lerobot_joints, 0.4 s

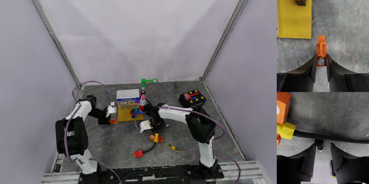R joints 42 117 80 -54 7 -64, 296 -102 26, 6 -8 -99, 96 29 4, 37. L joints 6 100 71 -63 41 92, 315 252 94, 4 -67 -75, -100 -8 1, 24. Camera -123 67 893, 65 -2 -76, -5 -100 -2
{"right_j1.pos": 42.2, "right_j2.pos": 116.5, "right_j3.pos": 79.8, "right_j4.pos": -54.0, "right_j5.pos": 7.1, "right_j6.pos": -64.2, "right_grip.pos": 43, "left_j1.pos": 5.9, "left_j2.pos": 100.1, "left_j3.pos": 70.8, "left_j4.pos": -63.1, "left_j5.pos": 41.2, "left_j6.pos": 92.0, "left_grip.pos": 28}

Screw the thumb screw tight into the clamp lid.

{"right_j1.pos": 42.2, "right_j2.pos": 116.7, "right_j3.pos": 77.7, "right_j4.pos": -53.3, "right_j5.pos": 6.0, "right_j6.pos": -65.3, "right_grip.pos": 44, "left_j1.pos": 5.9, "left_j2.pos": 100.1, "left_j3.pos": 70.8, "left_j4.pos": -63.1, "left_j5.pos": 41.2, "left_j6.pos": 92.0, "left_grip.pos": 0}
